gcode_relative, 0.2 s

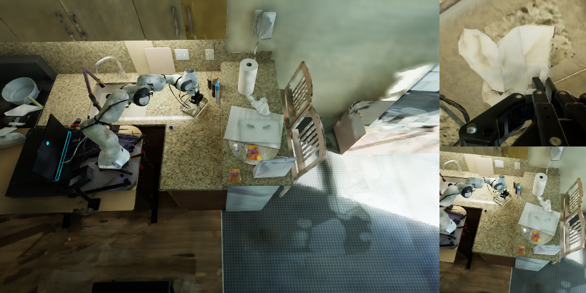R 623 413 57, 6 -16 -98, 93 37 0, 9. Camera 601 -813 1644, 8 45 -89, 99 -17 0

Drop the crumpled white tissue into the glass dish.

G91 G1 X1.0 Y0.3 Z-1.8 A0.0 B0.0 C0.0 S0.0
